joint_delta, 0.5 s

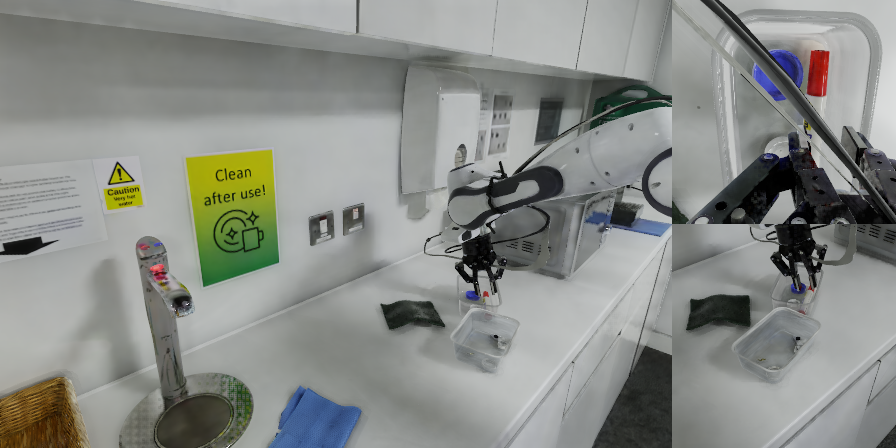R joints -23 32 9 -86 -16 106 -135, 612 -216 50, -22 -15 -96, -77 -57 27, 31. Camera 143 647 523, 76 -58 -30, -61 -79 -1

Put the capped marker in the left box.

R500512494490498529508499
